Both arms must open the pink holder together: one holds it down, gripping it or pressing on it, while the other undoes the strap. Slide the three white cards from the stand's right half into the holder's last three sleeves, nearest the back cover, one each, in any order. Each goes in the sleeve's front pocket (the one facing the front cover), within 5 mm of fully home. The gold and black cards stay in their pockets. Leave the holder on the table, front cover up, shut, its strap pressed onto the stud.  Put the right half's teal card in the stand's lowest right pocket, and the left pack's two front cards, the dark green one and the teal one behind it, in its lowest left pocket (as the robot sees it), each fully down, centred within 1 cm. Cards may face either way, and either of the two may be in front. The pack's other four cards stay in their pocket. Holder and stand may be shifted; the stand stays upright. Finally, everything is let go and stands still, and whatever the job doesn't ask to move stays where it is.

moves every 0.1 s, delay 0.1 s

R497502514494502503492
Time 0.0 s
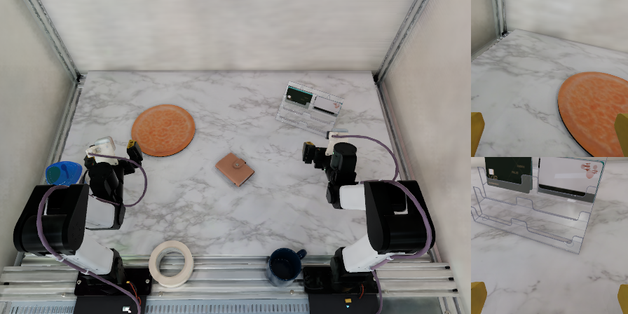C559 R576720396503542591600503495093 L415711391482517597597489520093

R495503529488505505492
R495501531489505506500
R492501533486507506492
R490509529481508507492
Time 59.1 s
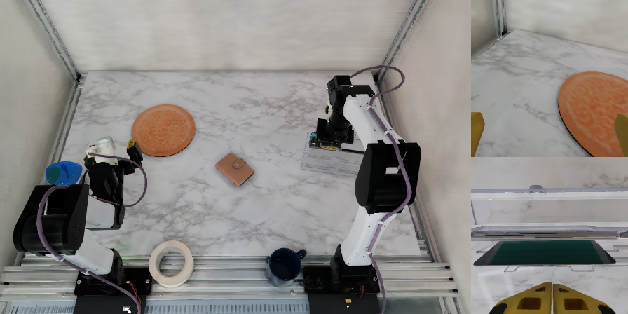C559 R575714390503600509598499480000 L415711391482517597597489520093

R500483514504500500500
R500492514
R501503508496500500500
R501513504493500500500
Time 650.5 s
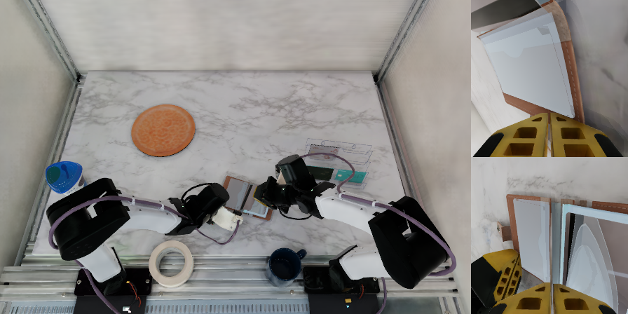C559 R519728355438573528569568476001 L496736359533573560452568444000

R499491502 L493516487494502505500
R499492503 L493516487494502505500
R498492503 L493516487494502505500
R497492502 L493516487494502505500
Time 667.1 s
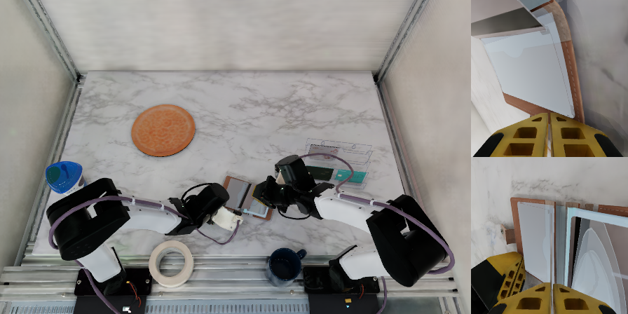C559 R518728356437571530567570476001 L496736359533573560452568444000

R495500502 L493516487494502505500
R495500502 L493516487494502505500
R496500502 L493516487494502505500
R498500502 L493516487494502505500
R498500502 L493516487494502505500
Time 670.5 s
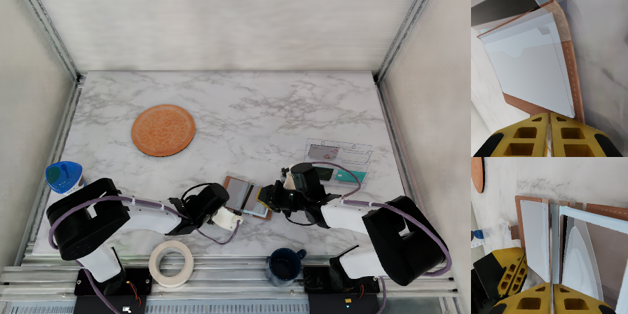C559 R521729355427560532557580480000 L496736359533573560452568444000

R499498501 L493516487494502505500
R499498501 L493516487494502505500
L493516487494502505500
L493516487494502505500
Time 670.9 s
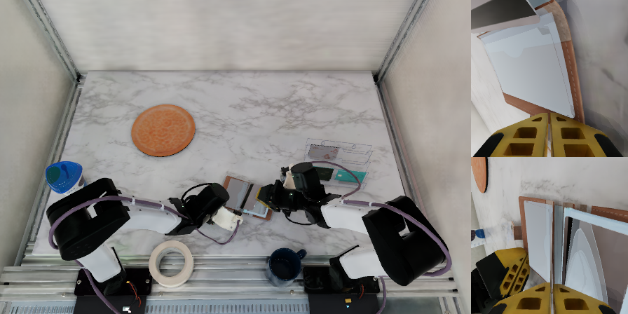C559 R521728355427559533557580481000 L496736359533573560452568444000

L493516487494502505500
R499499500 L493516487494502505500
R499500500 L493516487494502505500
L493516487494502505500
R500501501 L493516487494502505500
L493516487494502505500
R501502500 L493516487494502505500
R501504500 L493516487494502505500
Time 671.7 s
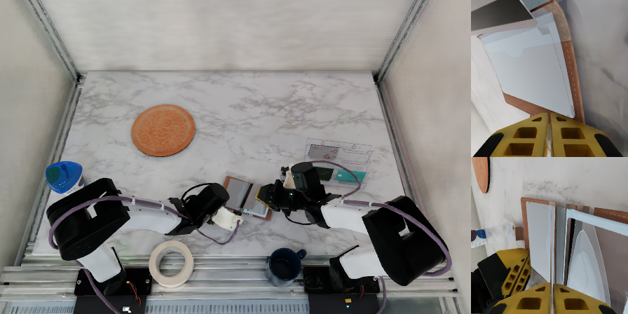C559 R521728356426559533556581482000 L496736359533573560452568444000

R501504499 L493516487494502505500
R501505499 L493516487494502505500
R501505498 L493516487494502505500
R501505498 L493516487494502505500
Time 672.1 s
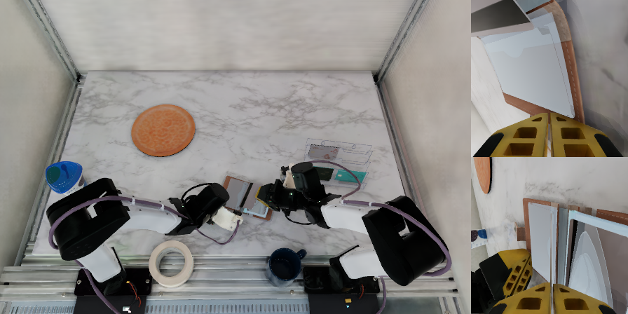C559 R521727356426558534556581482001 L496736359533573560452568444000

R501505498 L493516487494502505500
R501505498 L493516487494502505500
R501505498 L493516487494502505500
R501503499 L493516487494502505500
L493516487494502505500
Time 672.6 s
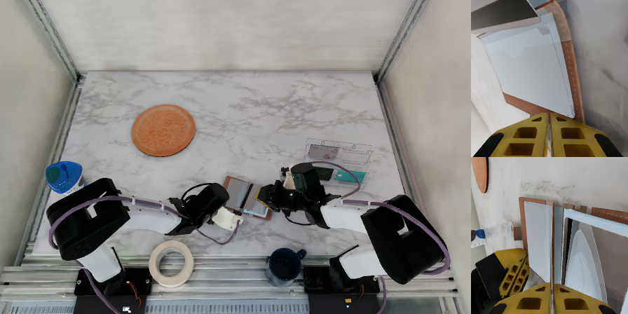C559 R521729355426559533556581482001 L496736359533573560452568444000

L493516487494502505500
L493516487494502505500
L493516487494502505500
R500499500 L493516487494502505500
R499498500 L493516487494502505500
R499498501 L493516487494502505500
R500498501 L493516487494502505500
R499498502 L493516487494502505500
R499498501 L493516487494502505500
R499498502 L493516487494502505500
R499498502 L493516487494502505500
R499499502 L493516487494502505500
R499499502 L493516487494502505500
R499500502 L493516487494502505500
R499500502 L493516487494502505500
R499501501 L493516487494502505500
R498501501 L493516487494502505500
R498500501 L493516487494502505500
R498500501 L493516487494502505500
R498500501 L493516487494502505500
R498500501 L493516487494502505500
R500500500 L493516487494502505500
L493516487494502505500
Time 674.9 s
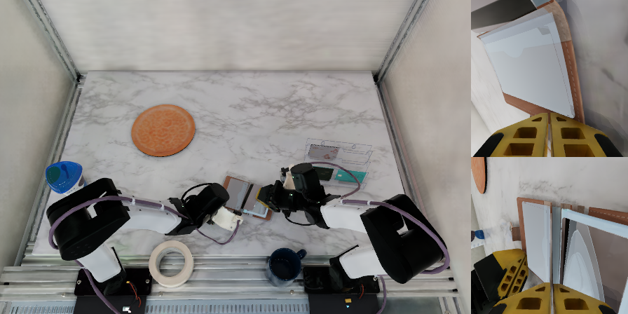C559 R521729355427559533556580481001 L496736359533573560452568444000

L493516487494502505500
L493516487494502505500
R500500500 L493516487494502505500
R499500500 L493516487494502505500
L493516487494502505500
L493516487494502505500
R498500500 L493516487494502505500
R498500501 L493516487494503505500
R498500501 L493516487494502505500
L493516487494502505500
R498500501 L493516487494502505500
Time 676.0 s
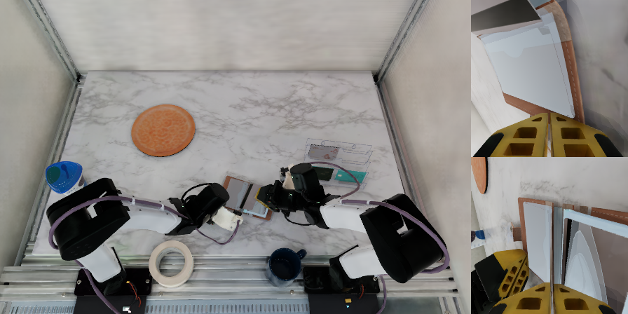C559 R520729356427559534556580481001 L496736359533573560452568444000

R498500501 L493516487494502505500
R497500501 L493516487494503505500
R498500501 L493516487494502505500
L493516487494502505500
R499500501 L493516487494502505500
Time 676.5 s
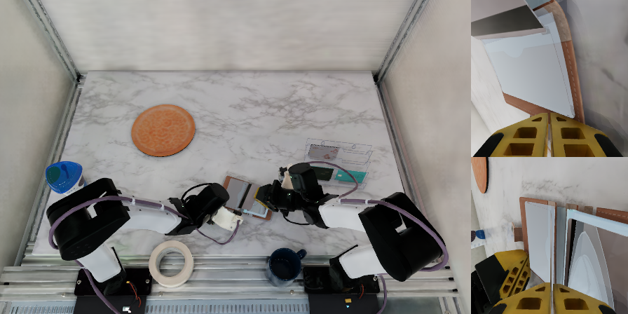C559 R520729356427559533556581482001 L496736359533573560452568444000

L493516487494503505500
L493516487494502505500
L493516487494502505500
L493516487494502505500
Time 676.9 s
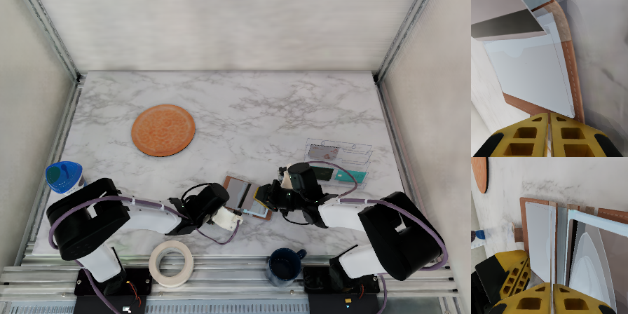C559 R519729356427559534556580481001 L496736359533573560452568444000

L493516487494502505500
L493516487494502505500
L493516487494502505500
L493516487494502505500
L493516487494502505500
L493516487494502505500
R499500499 L493516487494503505500
L493516487494502505500
R499501500 L493516487494502505500
R499501500 L493516487494502505500
R498501500 L493516487494503505500
L493516487494502505500
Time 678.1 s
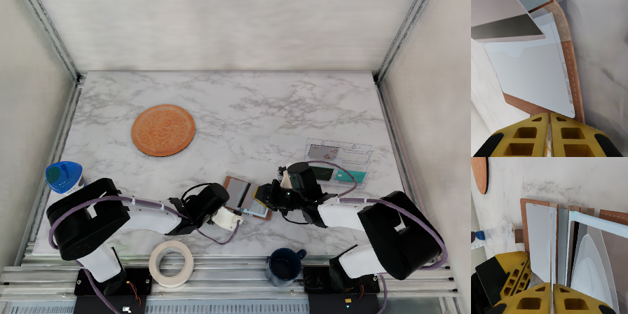C559 R519729356427559534556580481001 L496736359533573560452568444000

R498500500 L493516487494502505500
R498500500 L493516487494502505500
R498500500 L493516487494502505500
R498500500 L493516487494502505500
R497500500 L493516487494502505500
R497500500 L493516487494502505500
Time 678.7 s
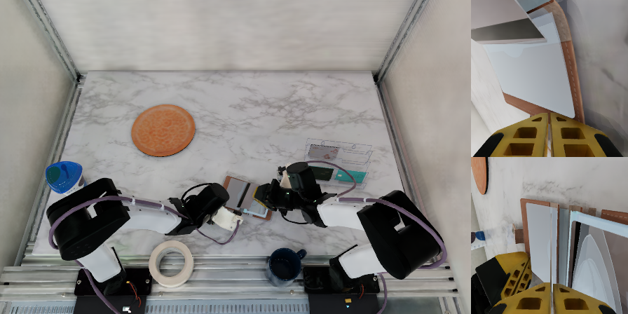C559 R518729356427559533556580481001 L496736359533573560452568444000

R498501500 L493516487494503505500
R498500500 L493516487494502505500
L493516487494503505500
R498500500 L493516487494502505500
L493516487494502505500
L493516487494502505500
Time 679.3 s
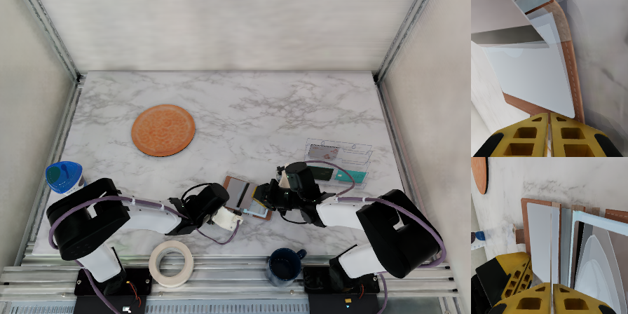C559 R518729356427560533557580481001 L496736359533573560452568444000

L493516487494503505500
L493516487494503505500
L493516487494503505500
L493516487494502505500
L493516487494502505500
L493516487494503505500
R499501500 L493516487494503505500
R499501501500499501500 L493516487494502505500
R500501501500498502500 L493516487494503505500
R500501501500498503500 L493516487494502505500
R500500500500500500500 L493516487494503505500
L493516487494503505500
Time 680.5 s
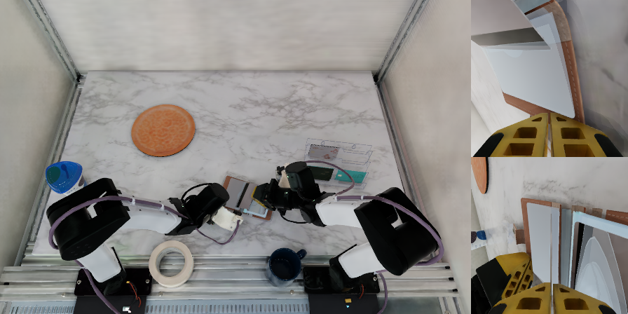C559 R518729357426559533556581480001 L496736359533573560452568444000

L493516487494502505500
L493516487494502505500
L493516487494502505500
R501499499 L493516487494503505500
L493516487494503505500
R501499498 L493516487494503505500
R502498498 L493516487494503505500
R502498498 L493516487494503505500
R502498498500499501500 L493516487494503505500
R502499498 L493516487494502505500
R503499499500498502500 L493516487494502505500
R503499499500498503500 L493516487494503505500
R502500499500497504500 L493516487494503505500
R502500498500496504500 L493516487494503505500
R502500498500496505500 L493516487494503505500
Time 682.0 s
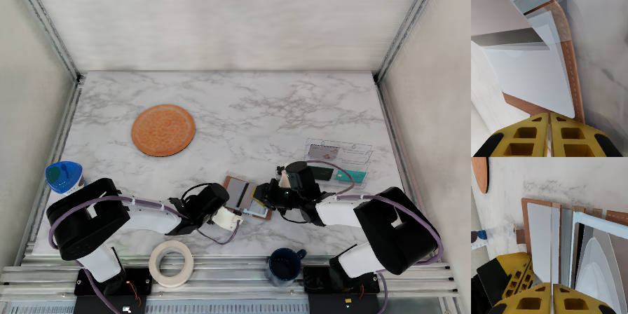C559 R518729357425558532555581480001 L496736359533573560452568444000

R502500498500496505500 L493516487494502505500
R501500498500496505500 L493516487494502505500
R501500498501496504500 L493516487494503505500
R501500498501496504500 L493516487494502505500
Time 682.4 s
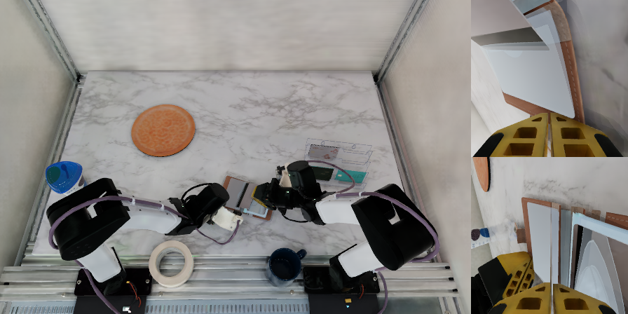C559 R518729357424557530553582480001 L496736359533573560452568444000

R501500498501496505500 L493516487494502505500
R501500498501496505500 L493516487494503505500
R501500498501496504500 L493516487494503505500
R500500498501497503500 L493516487494503505500
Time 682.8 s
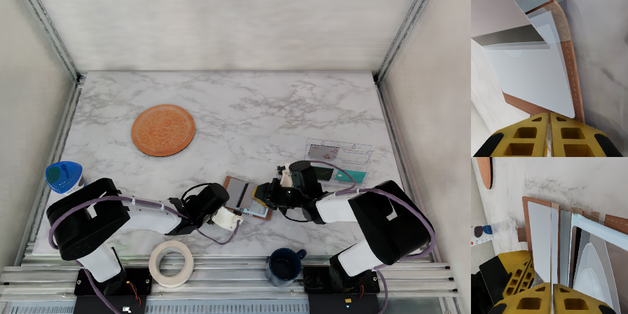C559 R518730357421555529551584482001 L496736359533573560452568444000

R500500499500498503500 L493516487494503505500
R500501499500498503500 L493516487494503505500
L493516487494502505500
R500502501 L493516487494502505500
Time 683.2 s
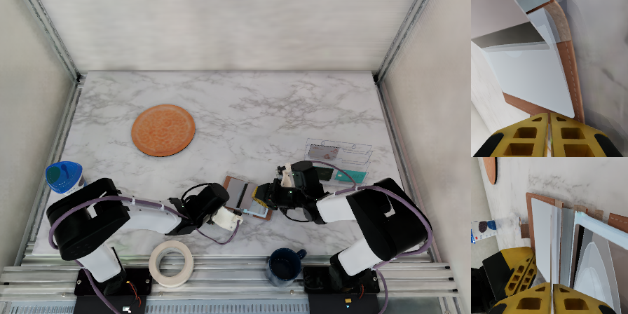C559 R518729357419552527549586483001 L496736359533573560452568444000

R500502501500499501500 L493516487494503505500
R500502501499499502500 L493516487494503505500
R501502501 L493516487494503505500
R501502501 L493516487494502505500
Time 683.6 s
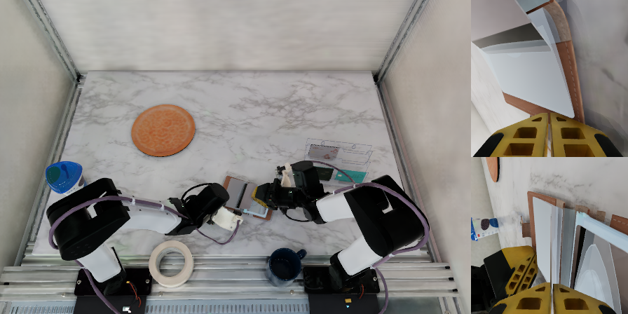C559 R518729357417550526547587484001 L496736359533573560452568444000

R501502501 L493516487494502505500
R501502501 L493516487494502505500
R501502501 L493516487494503505500
R501502500 L493516487494503505500
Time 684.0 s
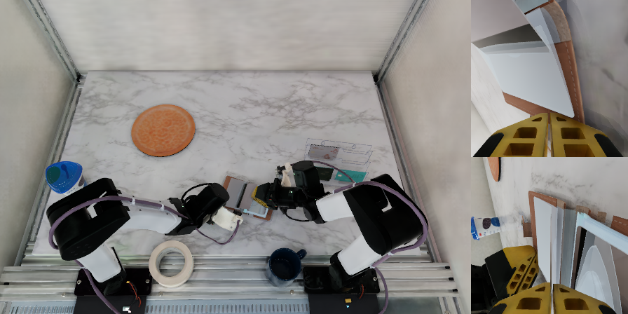C559 R518729357417549526547587484001 L496736359533573560452568444000

R501502500 L493516487494503505500
R501502501 L493516487494503505500
L493516487494503505500
L493516487494503505500
L493516487494503505500
L493516487494503505500
L493516487494502505500
R501501500499500499514 L493516487494502505500
R500500501499500499506 L493516487494503505500
L493516487494503505500
R502503499498501498500 L493516487494503505500
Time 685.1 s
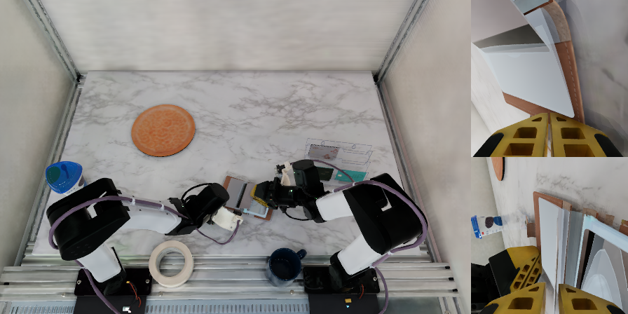C559 R517729357416548525546588485005 L496736359533573560452568444000

R500500500499500498505 L493516487494502505500
R500500500499500498506 L493516487494503505500
R501500500498500496506 L493516487494503505500
R502501499497500493500 L493516487494503505500
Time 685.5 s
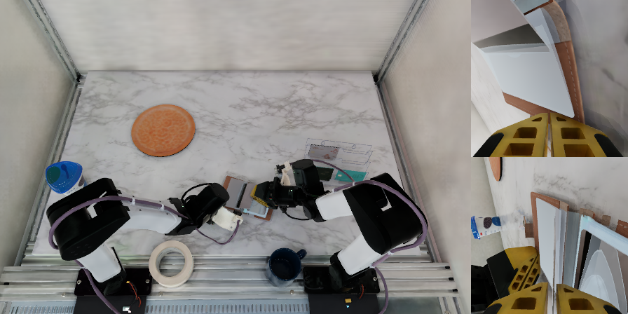C559 R517729357416549525547587485006 L496736359533573560452568444000

R502501498496500490500 L493516487494503505500
R503501497496501489500 L493516487494503505500
R503501497497501488500 L493516487494502505500
R501501496497500488500 L493516487494503505500
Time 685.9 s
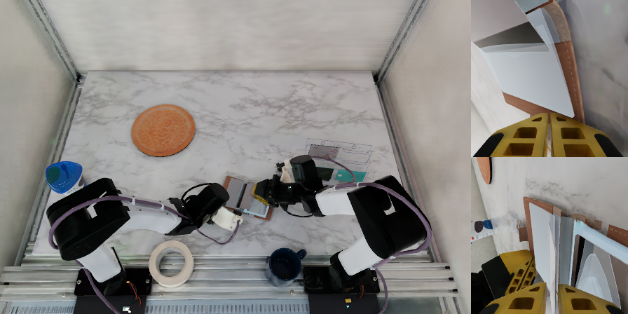C559 R518729358421556524553583481008 L496736359533573560452568444000

R501500496497499488500 L493516487494503505500
R501499496497499487500 L493516487494503505500
R502499495498499487500 L493516487494503505500
R501498495498499486500 L493516487494502505500
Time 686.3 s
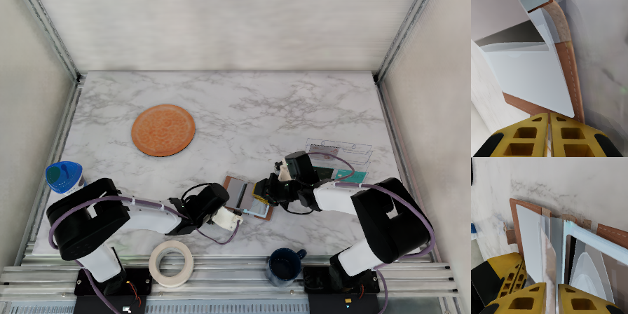C559 R519730358428566521562575477008 L496736359533573560452568444000

R501498496498499486500 L493516487494503505500
R501497496498499486500 L493516487494503505500
R501496497498499486500 L493516487494503505500
R501496497498499486500 L493516487494503505500
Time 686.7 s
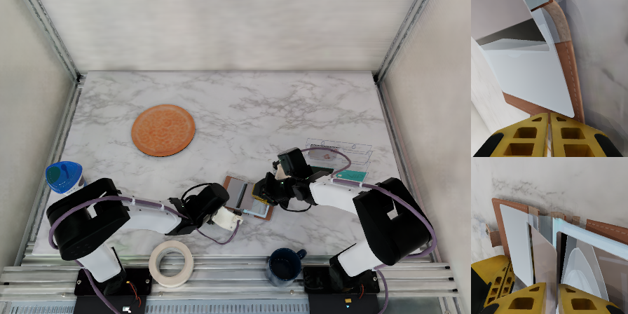C559 R519731358437576518572565475008 L496736359533573560452568444000

R501497498498499485505 L493516487494502505500
R501499497497499484505 L493516487494503505500
R501502496496499483500 L493516487494503505500
R502503495495499482500 L493516487494502505500
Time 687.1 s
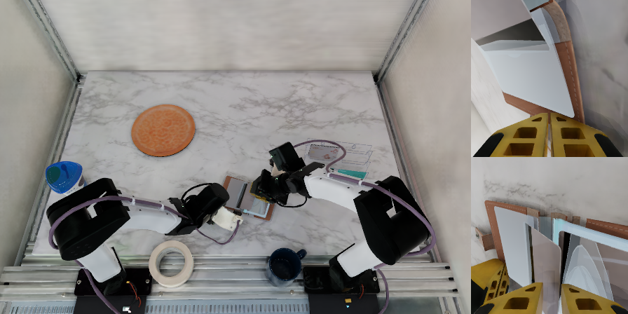C559 R519730358448584515580554474012 L496736359533573560452568444000

R503503495495499482500 L493516487494503505500
R504502495495500481500 L493516487494503505500
R504502495495500481500 L493516487494503505500
R505502494495500481500 L493516487494502505500
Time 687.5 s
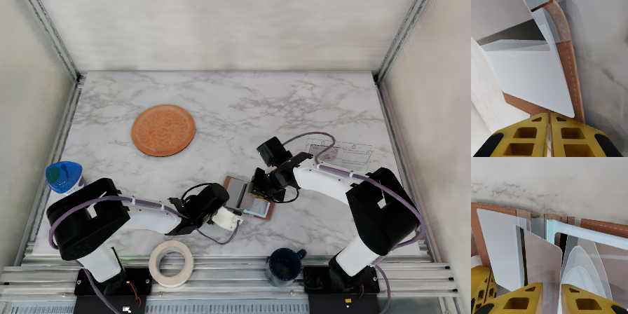C559 R519731358462592510588539473012 L496736359533573560452568444000

R505502494495501481500 L493516487494503505500
R506502494495502481500 L493516487494503505500
R505500495496502486500 L493516487494503505500
R504499495497503490500 L493516487494503505500
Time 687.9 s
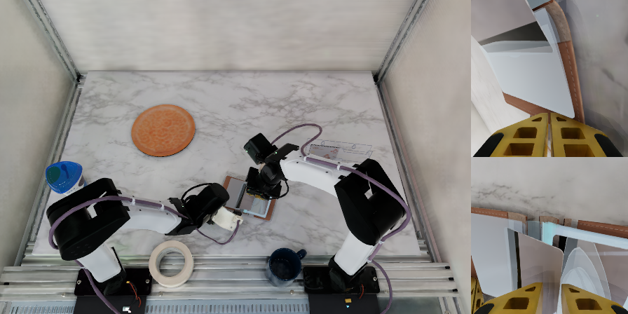C559 R519732358477597506593524474012 L496736359533573560452568444000

R504499494498503494500 L493516487494503505500
R502499495499502496500 L493516487494503505500
R501499495499502497500 L493516487494503505500
R500499495499502497500 L493516487494503505500
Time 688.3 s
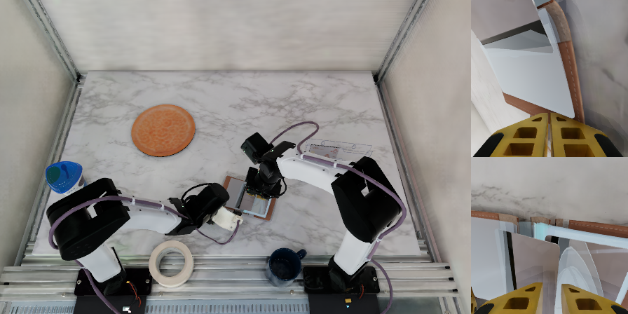C559 R520732358482598505594519473012 L496736359533573560452568444000

R499498496 L493516487494503505500
R499499499 L493516487494503505500
R500499500 L493516487494503505500
L493516487494503505500
